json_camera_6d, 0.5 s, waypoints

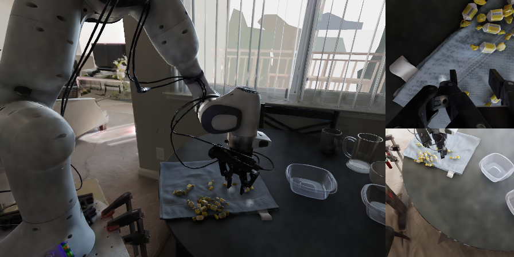R 148 205 751, -2 92 40, -79 -26 56, 47. Camera 557, 0 -92 -40
{"arm": {"position": [0.148, 0.205, 0.751], "rotation": [-0.615, 0.304, -0.728, -0.788, -0.256, 0.559], "gripper": 0.047}}

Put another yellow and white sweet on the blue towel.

{"arm": {"position": [0.100, 0.238, 0.690], "rotation": [0.111, 0.392, -0.913, -0.994, 0.038, -0.104], "gripper": 0.064}}
